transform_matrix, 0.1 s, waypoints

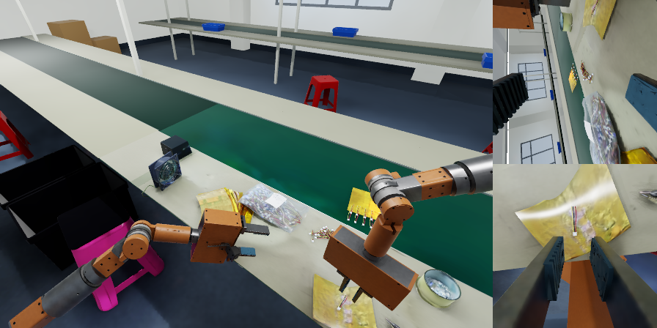R 317 -245 100, 0 0 -100, -73 -69 0, 23. L 424 -24 141, 13 -93 -34, -5 34 -94, 88. Base. Camera 57 0 686, 79 0 -61, 0 -100 -1
right matrix: 0.685 -0.728 -0.002 0.317 -0.728 -0.685 0.003 -0.245 -0.004 -0.001 -1.000 0.100; gripper: 0.023
left matrix: -0.990 -0.047 0.131 0.424 -0.139 0.337 -0.931 -0.024 -0.001 -0.940 -0.340 0.141; gripper: 0.088
base: 0.000 0.000 0.000

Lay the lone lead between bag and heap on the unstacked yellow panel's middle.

done
